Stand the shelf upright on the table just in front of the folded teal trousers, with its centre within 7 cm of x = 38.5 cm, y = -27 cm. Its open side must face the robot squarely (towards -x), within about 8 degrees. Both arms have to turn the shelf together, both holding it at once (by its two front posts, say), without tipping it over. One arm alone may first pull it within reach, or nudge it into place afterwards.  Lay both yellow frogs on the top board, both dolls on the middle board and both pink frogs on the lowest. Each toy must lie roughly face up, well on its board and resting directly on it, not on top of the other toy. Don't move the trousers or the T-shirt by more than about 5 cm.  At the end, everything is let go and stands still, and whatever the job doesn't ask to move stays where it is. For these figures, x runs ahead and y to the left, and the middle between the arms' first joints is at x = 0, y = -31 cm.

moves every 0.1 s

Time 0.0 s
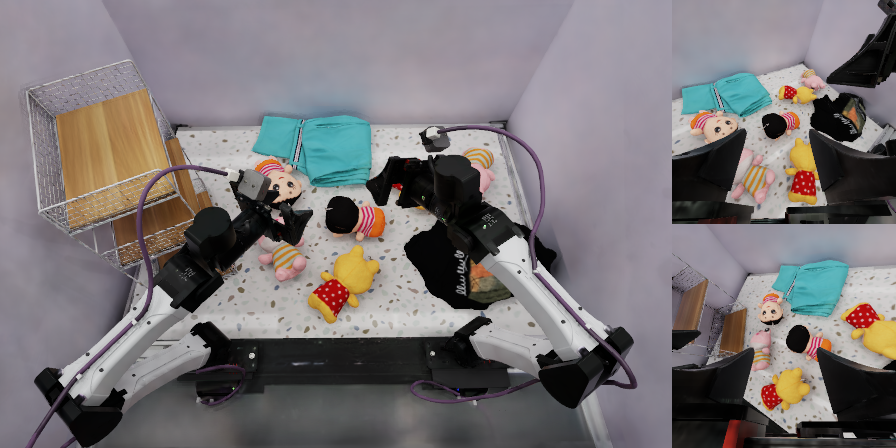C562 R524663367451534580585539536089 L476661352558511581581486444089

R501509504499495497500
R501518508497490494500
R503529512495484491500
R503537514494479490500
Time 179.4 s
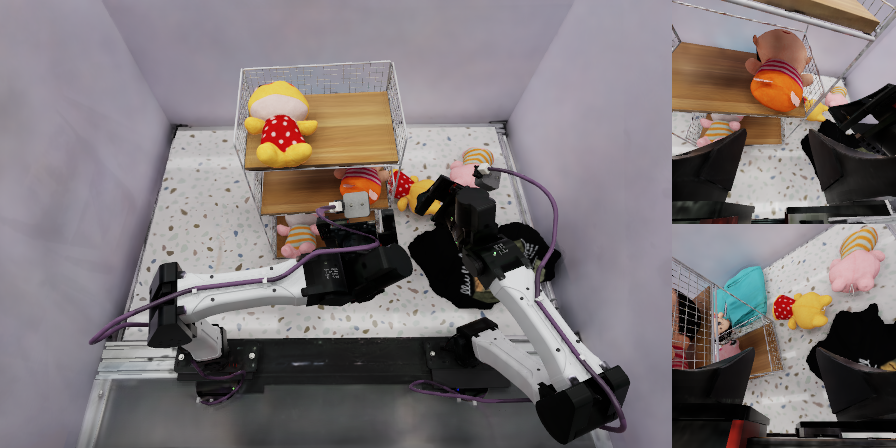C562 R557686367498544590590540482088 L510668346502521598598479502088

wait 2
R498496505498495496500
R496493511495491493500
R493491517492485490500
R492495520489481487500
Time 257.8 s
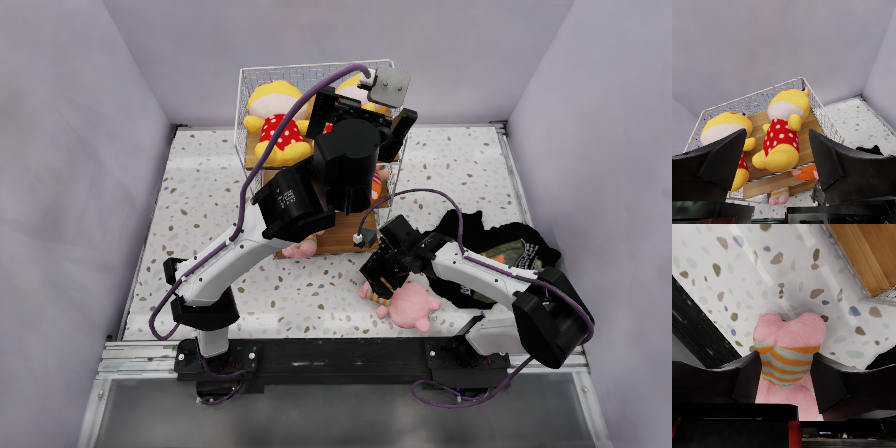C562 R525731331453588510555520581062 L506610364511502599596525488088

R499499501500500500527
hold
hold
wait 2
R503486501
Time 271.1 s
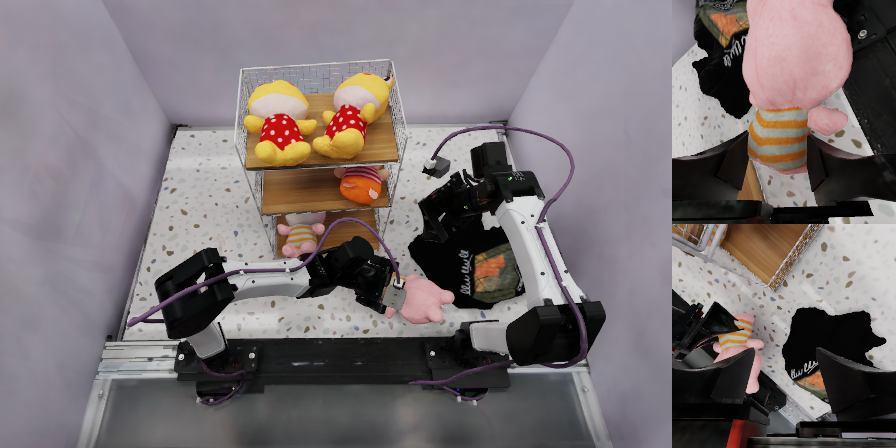C562 R555693355452583530571516569088 L532720326583555498473538411067

R499497500 L500492485470493498490
R499497501 L500493485470493498490
R499499500 L500493485469493498490
L500494485469493499490
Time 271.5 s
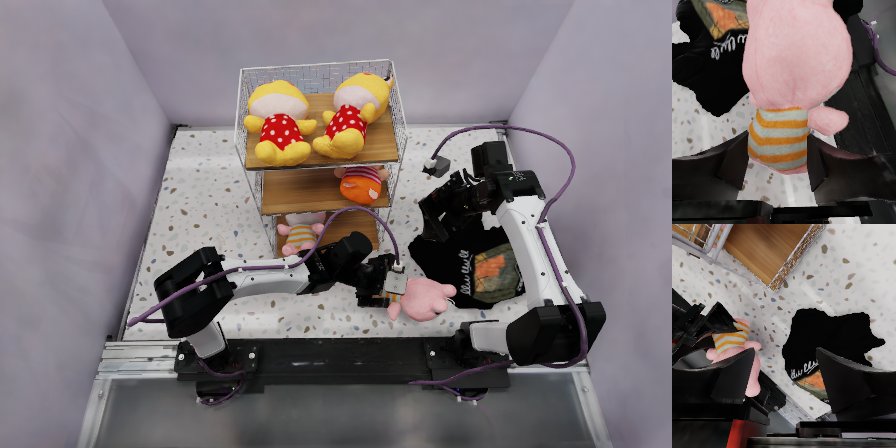C562 R555692355452582530570516570088 L532719323585553491482513403067

L500495485469493500490
L501495486470493500490
L501495486470493500490
L501494486470493500490
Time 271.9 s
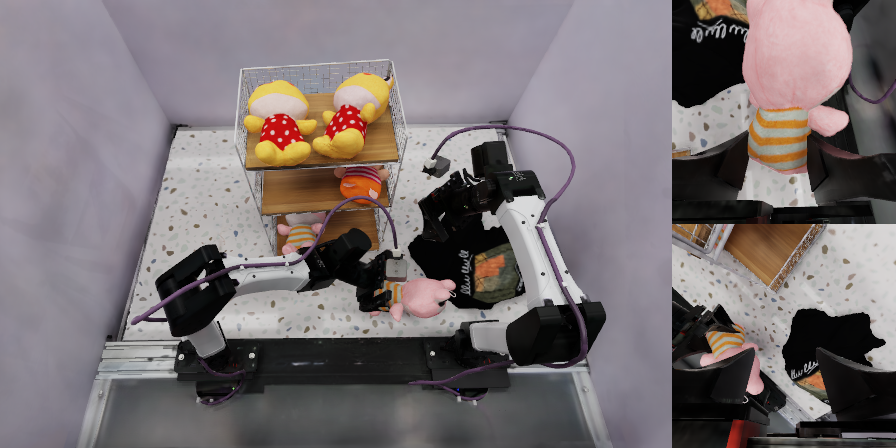C562 R555692355451582530570516570088 L531719319585550484491485402067

L501492488470494500490
L501491488470494499490
L500491489470494500490
L500489489471494500490
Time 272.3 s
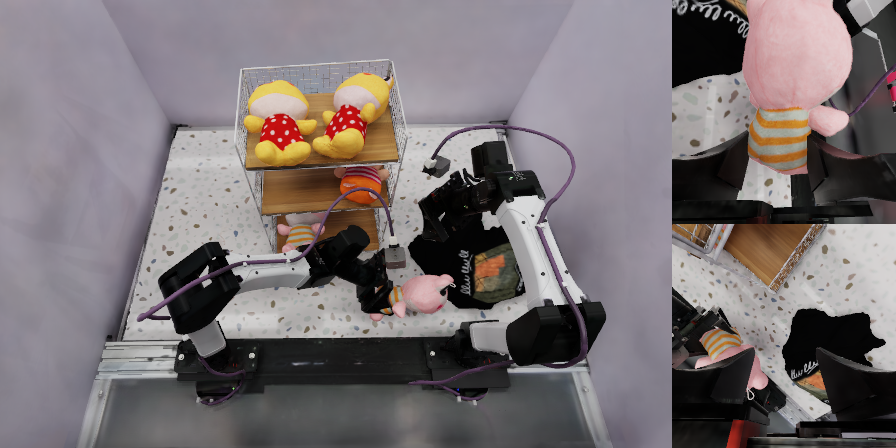C562 R555692355451582530570516570088 L531718317586547479499461408067

L499490488471494500490
L498490488471494500490
L497491488470495501490
L494494488470495502490
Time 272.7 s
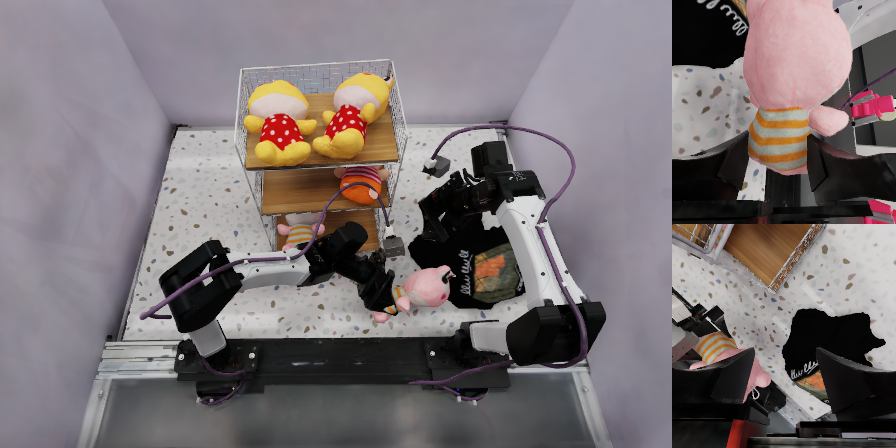C562 R555692355451582530570516570088 L532714315587542475507439421067

L492497487469495504490
L490498487469496505490
L489499486469496505490
L488499486469496506490
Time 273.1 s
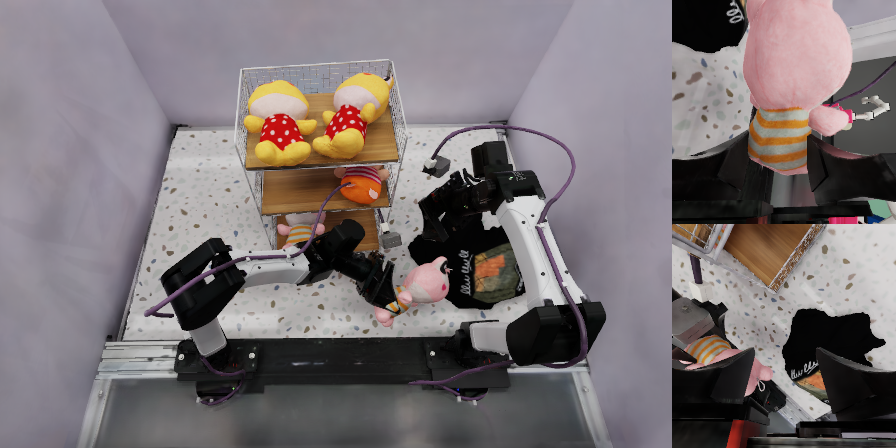C562 R555692355451582530570516570088 L532711313588536470513420441067

L487499486469496506490
L487498487469497506490
L486498488469497506490
L486498489469498506490
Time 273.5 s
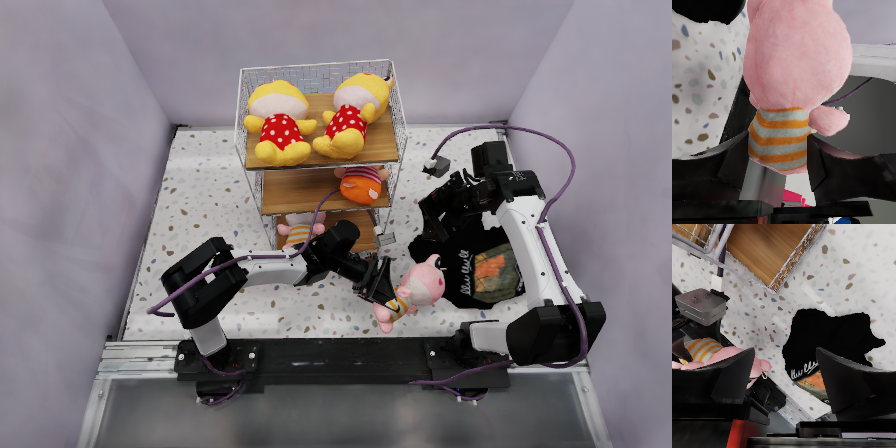C562 R555692355451582530570516570088 L530709311589531466522407471067

L485498489469498507490
L485498489470498507490
L485498489470499508490
L485499489470499508490
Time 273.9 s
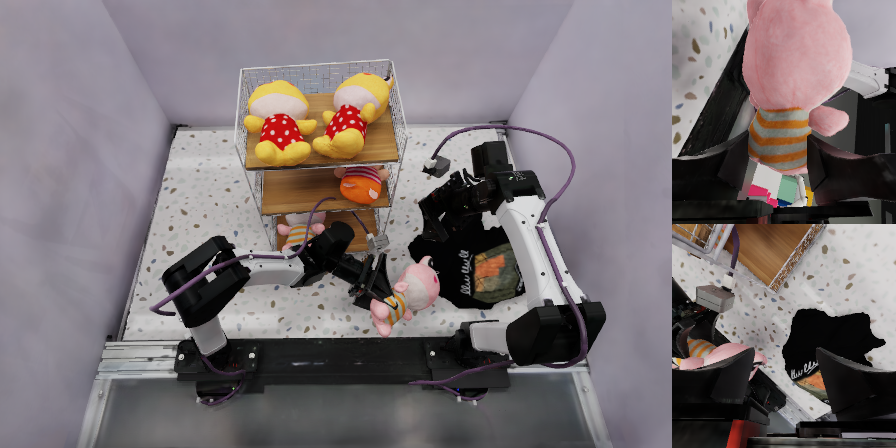C562 R555692355451582530570516570088 L528707309588527462528404498067

L484500490470500508490
L483502490470500509490
L483504490470500509490
L484505490472501509490
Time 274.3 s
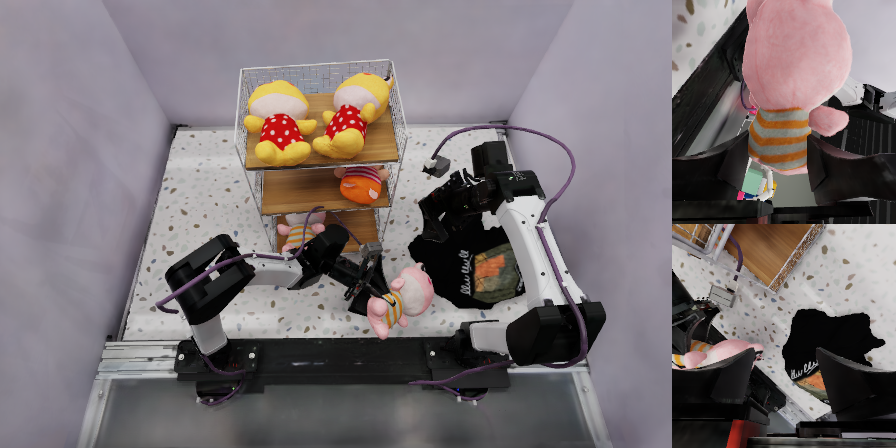C562 R555692355451582530570516570088 L526706308588523458535410525067

L484510490474501508490
L484513492476502507490
L486519493483502505490
L488521494489502503490
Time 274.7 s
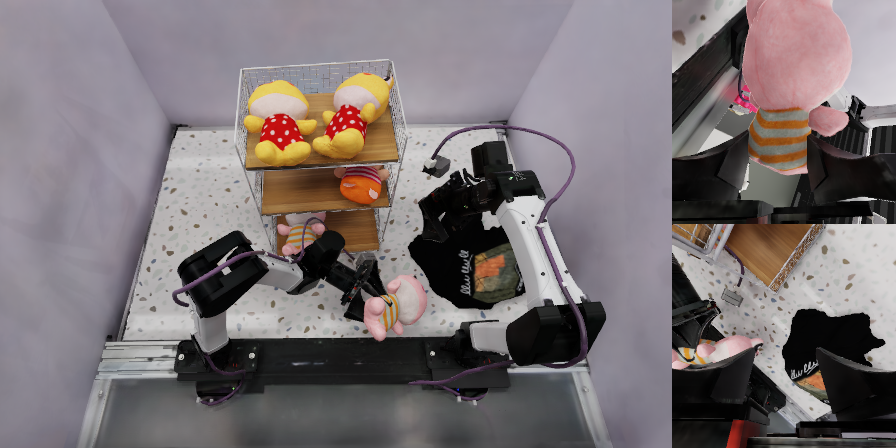C562 R555692355451582530570516570088 L525710307587520454541419543067

L489519494494502501490
L489516494497502499490
L489512494498502499490
L489511494
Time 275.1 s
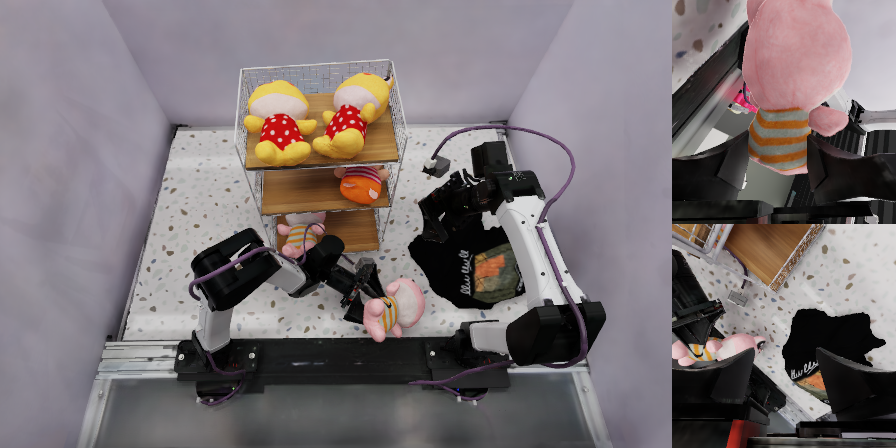C562 R555692355451582530570516570088 L525714307587519453542422546067

L489512494
L489514494
L489516494
L489515494
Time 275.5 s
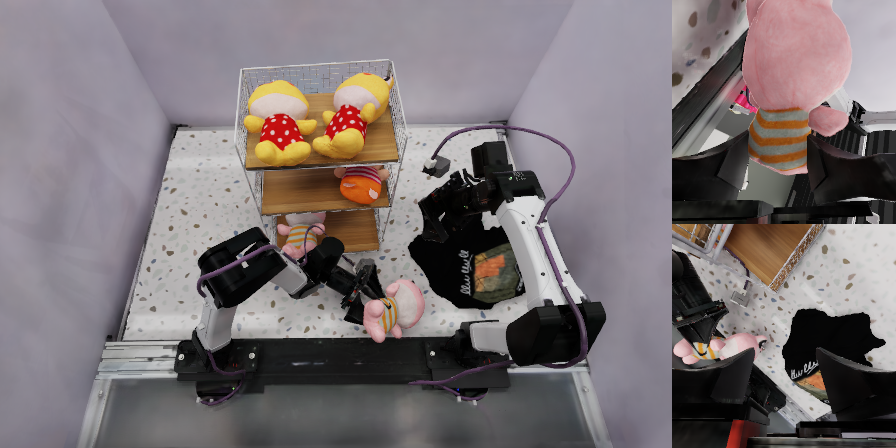C562 R555692355451582530570516570088 L525717307587518453541421546067

L489511494
L488508493
L488506493
L488506493
